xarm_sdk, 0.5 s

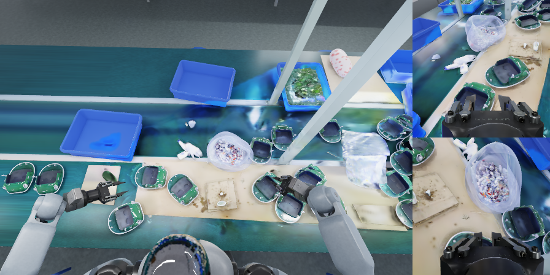R 394 -376 212, 48 34 -81, 82 -49 28, 16. L 342 326 220, 43 -66 -61, -89 -44 -15, 42. Camera 77 -50 1233, 47 0 -88, 2 -100 1
right.set_servo_cartesian([393.6, -376.4, 211.8, 161.0, -31.0, 69.0])
right.set_gripper_position(134)
left.set_servo_cartesian([341.5, 325.8, 220.3, -166.2, -50.7, -74.6])
left.set_gripper_position(346)

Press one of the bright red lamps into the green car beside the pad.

right.set_servo_cartesian([412.6, -359.6, 198.5, 160.9, -25.6, 75.9])
right.set_gripper_position(132)
left.set_servo_cartesian([350.6, 299.6, 206.5, -164.9, -49.2, -84.0])
left.set_gripper_position(349)
